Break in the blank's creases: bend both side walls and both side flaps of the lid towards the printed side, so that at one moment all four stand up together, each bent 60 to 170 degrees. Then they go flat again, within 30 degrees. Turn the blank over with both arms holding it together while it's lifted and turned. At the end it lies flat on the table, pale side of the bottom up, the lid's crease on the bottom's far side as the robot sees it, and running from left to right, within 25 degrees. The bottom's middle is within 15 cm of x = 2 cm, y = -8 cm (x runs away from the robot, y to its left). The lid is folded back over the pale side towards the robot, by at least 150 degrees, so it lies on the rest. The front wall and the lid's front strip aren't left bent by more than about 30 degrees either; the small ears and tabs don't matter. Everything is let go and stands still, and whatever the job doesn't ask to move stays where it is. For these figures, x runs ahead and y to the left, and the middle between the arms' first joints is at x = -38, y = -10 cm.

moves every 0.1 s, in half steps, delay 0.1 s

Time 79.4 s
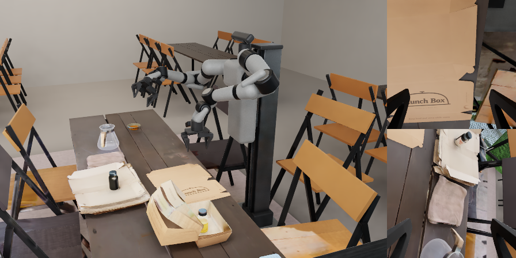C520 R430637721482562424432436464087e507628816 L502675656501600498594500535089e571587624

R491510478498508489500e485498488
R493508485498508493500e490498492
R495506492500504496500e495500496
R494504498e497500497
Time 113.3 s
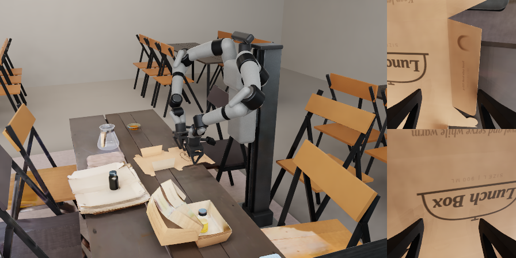C520 R483700715509598481539479410061e485590786 L497700682492598520537522409062e558603626

hold
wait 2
R485506524509496505513 L504502491500494500500
R470514546518494509513 L507502481502488501500
R470512540516498508510 L509504482502490501500
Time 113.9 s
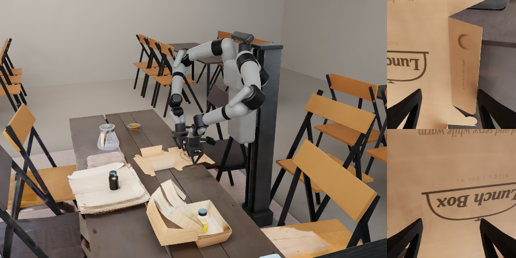C520 R482701717507598484541482410066e485590786 L497700681491598520538521410062e559603626

R473508533512498507519 L509508488504494500500
R481508529513496505519 L506508500508498501500
R477508532513496505512 L507510498506500502500
R483506523509496504500 L505510493504500501500
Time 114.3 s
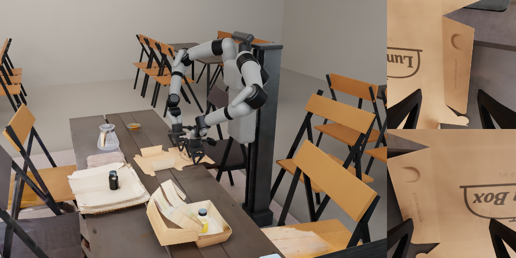C520 R476703724503600494542493410084e485589786 L497700679490597521541524412062e560602625

R489506519507496503500 L504508495
R493504512506498502500 L504506495
R499506504 L503504499506500502500
R500510500 L502506501509500504500
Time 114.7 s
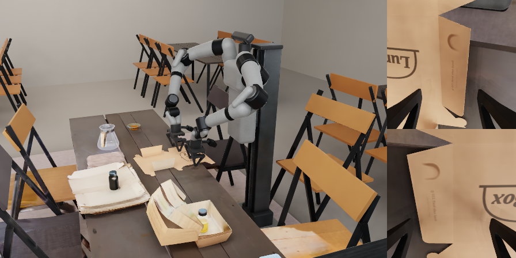C520 R474704727501600498543498410084e485589785 L497701679489597523541525413062e561603625

R499514502 L504508501510500502500
R497512501 L504506500508500501500
R503512499
R501512498 L500502496
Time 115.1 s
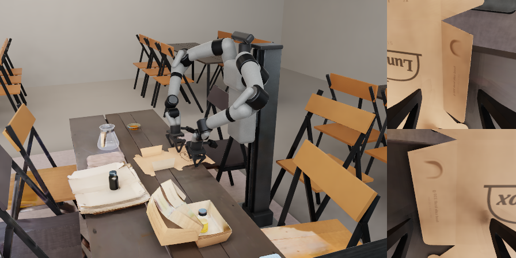C520 R474705727501600499544499410084e485589784 L498702680488595528541530414062e562603625

R501512498 L499502497
R498508499
R498506499
R498506499
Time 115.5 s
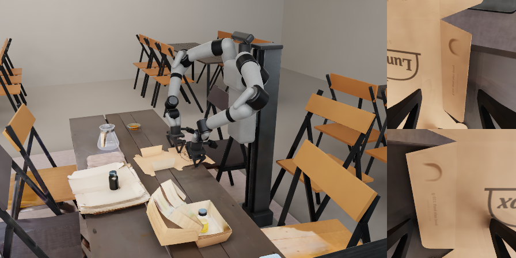C520 R474706727501600499544499410084e485590784 L498702680487595528541531414062e562603625

R498506499
R498506499
R498506499
R498506499
R498506499
R498506499
R498506499
R498506499
R498506499
R498506499
R498506499 L499500502505500504500
R498506499 L498500506509500505500
R498506499 L497500507518498509492
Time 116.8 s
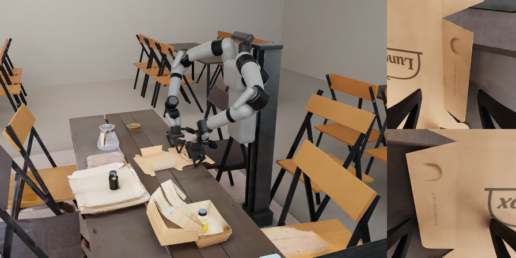C520 R474706727501600499544499410084e485590784 L498702680486594531540534415062e562604625

R498506499 L494496511527500512492
R498506499 L498494510519500507485
R498506499 L498494512507498503489
R498506499 L494498515493500497476
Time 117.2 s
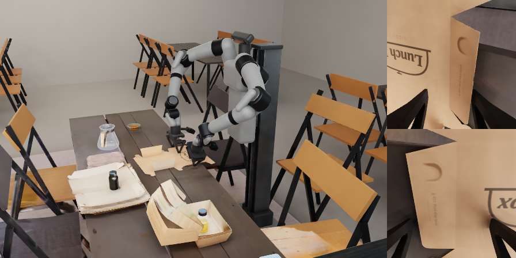C520 R474706727501600499544499410084e485590784 L497702681480588542538547420045e564605625

R498506499 L495506513484500492481
R498506499 L493508512482500491491
R498506499 L494504517486500493500
R498506499 L498506510480500490485
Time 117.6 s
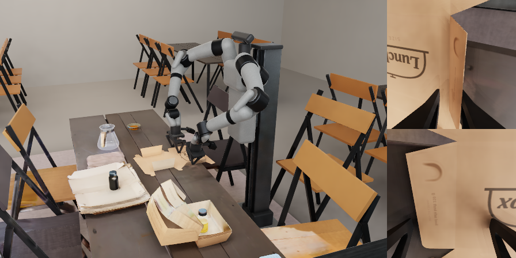C520 R474706727501600499544499410084e485590784 L496703682484593534541537417022e562605625

R498506499 L502508505474500488485
R498506499 L500504506478502490494
R498506499 L500502504489500494496
R498506499 L500498504
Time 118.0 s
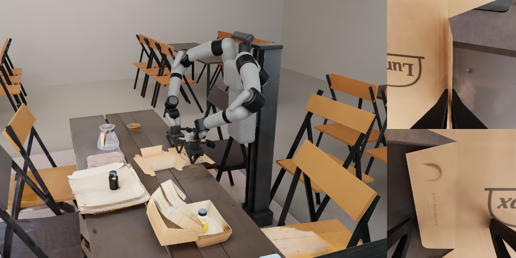C520 R474706727501600499544499410084e485590784 L496704682491597521542523412002e558606626

R498506499
R498506499
R498506499
R498506499
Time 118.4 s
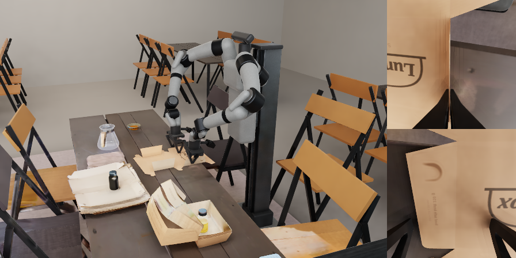C520 R474706727501600499544499410084e485590784 L496704682491597520542522412001e558606626

R498506499
R499506502
R499506502
R499506502
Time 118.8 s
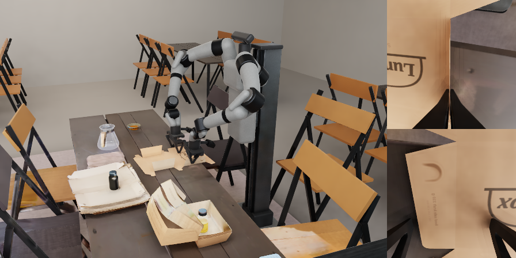C520 R474706727501600499544499410084e485590784 L496704682491598519543521412001e558606626

R499506502
R499506502
R499506502
R499506502
R499506502
R501502498
R501496496500498500500
R501498496
R503498497
R503500497500500500473
R503500497500500500473
R503500499500500500481
R504500495
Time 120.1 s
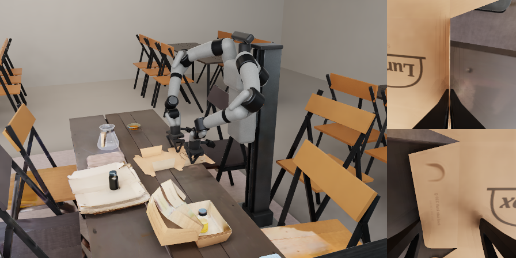C520 R473706727500600499544499410061e485590784 L496704682491598519543521412001e558606626

R504500495
R504500495
R504500495
R504500495498500499507
R504500495
R505494491511500506500
R507488488522500510500
R508486484529498515500
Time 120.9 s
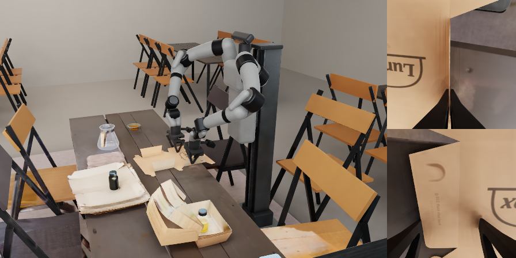C520 R473705727497600505544506410061e484590782 L496704682491598519543521412001e558606626

R511486483532498516500
R499482504504498501500
R487480529473498486500
R487486536461500479500
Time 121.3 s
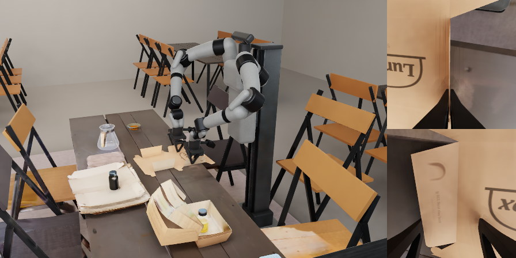C520 R474703727492599515545517412060e484589778 L496704682491598519543521412001e558606626

R484494532466502483500
R489500517466502483500
R495504507467502481500
R501502503467502481500e509524533
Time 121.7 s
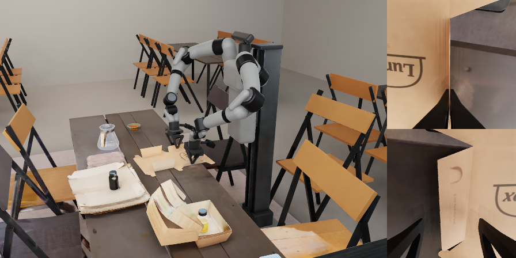C520 R473702730506599488545487412060e487587789 L496704682491598519543521412001e558606626

R501500503467502481500e509526533
R506496500467502481500
R507494498467500481500
R509486488479500488500
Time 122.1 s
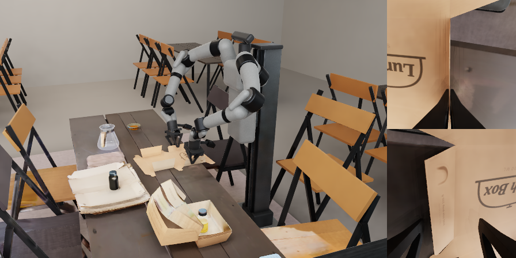C520 R474702727519591463542458419060e488592793 L496704682491598519543521412001e558606626

R507484486493502495500
R511486483507500503500
R505490487516500508500
R496490488517502511500
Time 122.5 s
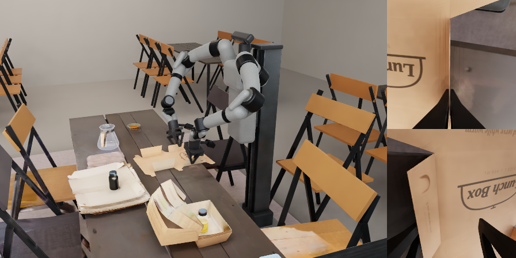C520 R477700725521589460540455420060e488593794 L496704682491598519543521412001e558606626

R500492489514500507500
R502496494509500505500
R498498495514500507500
R500500496520502510500
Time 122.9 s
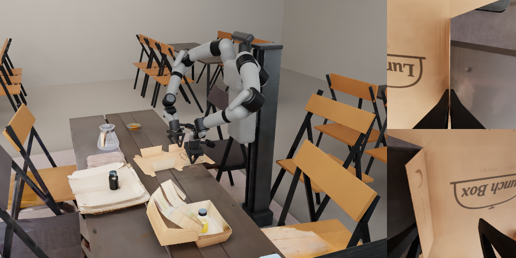C520 R477700722516594469542465416060e487591792 L496704682491598519543521412001e558606626

R500498489521500512500
R498498493515500510500
R497496497507500505500
R495496502
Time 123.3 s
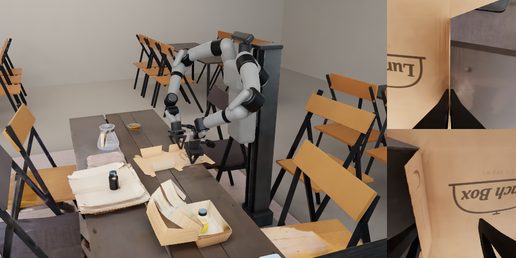C520 R478700721511597480544477413060e486590789 L496704682491598519543521412001e558606626

R494496504
R496498505
R496498505
R496498505
R497498503
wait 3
R472498496506500502514 L500500500500500500522
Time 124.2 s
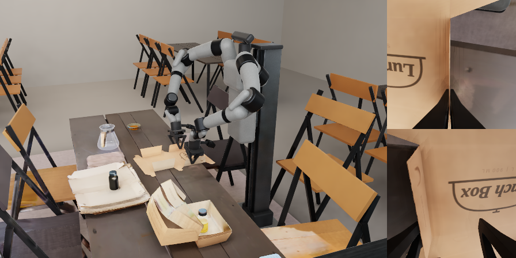C520 R477700721510597480544478413060e486590788 L496704682491598519543521412001e558606626

R441498491511498506500 L500500500500500500522
R449498489508500507496 L500500500500500500515
R464496482503498503491 L473488492494500498535
R463498484504498500493 L445478486491498496534
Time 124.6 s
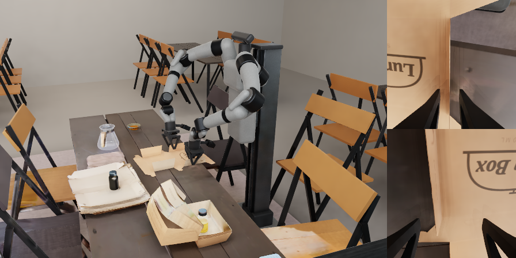C520 R469699720507599486544484412065e485590785 L496704682492598519543521412028e557606626

R452500486 L429470480488498498520
R453498478504500501500 L427474473490500498509
R457500478 L435484469493502497506
R461500479502500501500 L437488468493500497500
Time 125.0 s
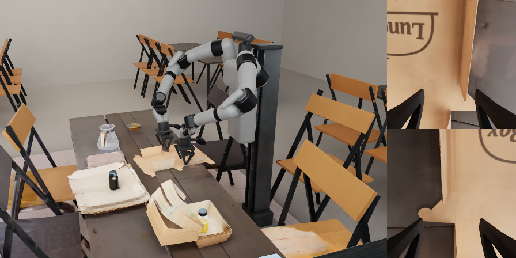C520 R459699717505599489545488411061e482592779 L484701679494599514544515412057e550607628

R459500478 L438488466493500497500
R457502478 L437490463
R457500478502498501500 L440490460
R467496507511498504500e496510488 L475486452485500494500
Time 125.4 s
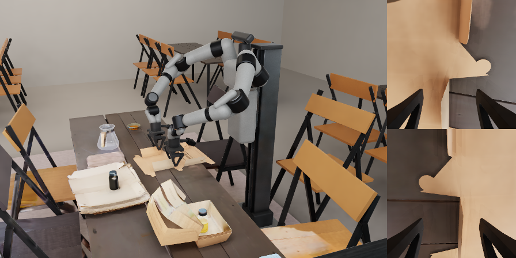C520 R449698714504600491544490411061e481594773 L472700672496599511545512411059e543608631

R473492537520498510500e499498502 L508484445476500491500
R477512551514498507500 L519500443483502494500
R476532553 L524522447493500497500
R481542540 L523540449
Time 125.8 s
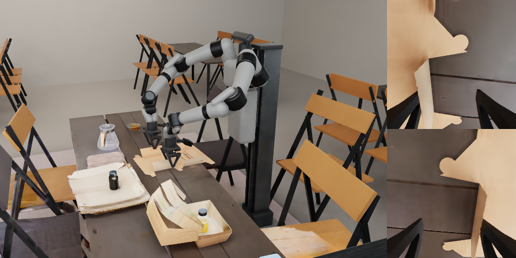C520 R442698718499600499546500411061e480595771 L471698663499600501544502410059e541607632

R492550531 L521548461
R525518501495500502494 L519518507497500503496
R551486478490500509494 L517484545496500511500
R556472470489500511495 L514468554494502515500
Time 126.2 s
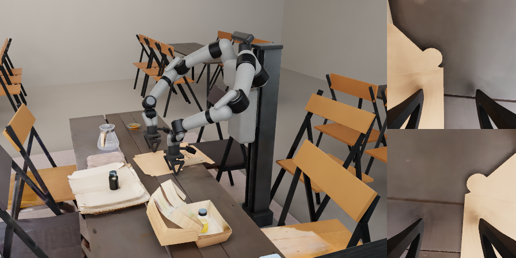C520 R445704723498600498545499411059e481598775 L475705661497600500545501411057e544609631

R547480490489502513489 L522480538494500517492
R553496507487504512489 L534496530494496517492
R560504510486502510494 L542504535499496515500
R560504516486502510494e524498560 L552506537501498515495
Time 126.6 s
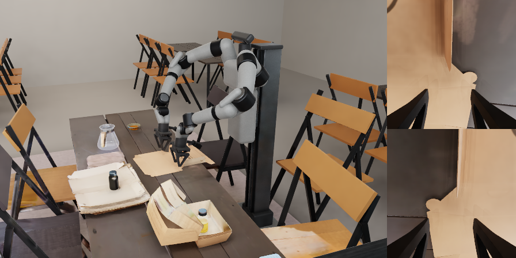C520 R457701719490599489546494411048e484592784 L480701673485599498544505411047e550606628

R557502524485502511493e527498564 L559506526500498517494
R556508532486504510495 L562508517499498515500
R538508525492502505500 L538504506498496510500
R527502514493502502491 L528502504498496506493
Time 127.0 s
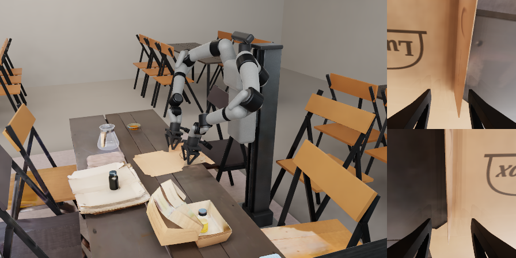C520 R469702724483597481546491411043e489591795 L491702680475597499544511411041e557606627

R524498511493502502491 L528500506499498504493
R529498507493500502494 L533502508501500503500
R523502513 L529504502
R515500506 L520502499
